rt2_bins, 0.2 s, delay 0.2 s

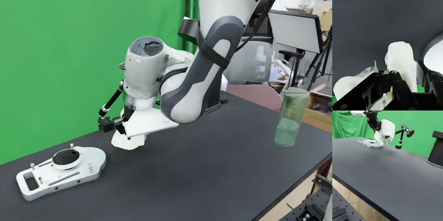R 556 168 153, 43 -9 -90, 22 98 0, 27. Camera -80 487 596, 73 -51 -46, -57 -82 0

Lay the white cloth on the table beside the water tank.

0 128 129 159 128 128 128 255
